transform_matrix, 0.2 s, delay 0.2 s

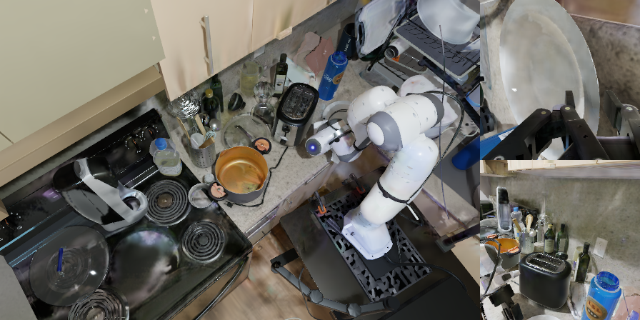R 402 -140 -16, 26 -72 -64, -21 61 -77, 36. Camera -120 665 1344, 40 -22 -89, -47 -88 1
matrix: -0.942 -0.215 0.257 0.402 -0.335 0.606 -0.721 -0.140 -0.001 -0.765 -0.643 -0.016; gripper: 0.036

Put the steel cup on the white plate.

matrix: -0.942 -0.215 0.256 0.385 -0.334 0.606 -0.722 -0.092 0.000 -0.766 -0.643 0.042
